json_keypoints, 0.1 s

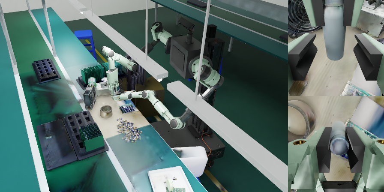R 510 -140 165, -1 0 -100, -85 -53 0, 15. L 502 -130 127, 48 -77 -42, -85 -53 0, 44. Camera 867 1535 1282, -28 -78 -56, -94 34 0
{"right": {"points": [511.0, -140.4, 284.6, 525.3, -131.0, 164.5, 495.2, -149.8, 164.7]}, "left": {"points": [444.2, -37.4, 177.8, 474.8, -146.7, 127.5, 529.0, -112.7, 127.2]}}

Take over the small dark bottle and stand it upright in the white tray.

{"right": {"points": [511.0, -140.5, 284.5, 518.8, -135.0, 164.5, 501.6, -145.8, 164.6]}, "left": {"points": [445.3, -41.4, 177.2, 475.2, -151.2, 126.8, 531.0, -116.0, 126.5]}}
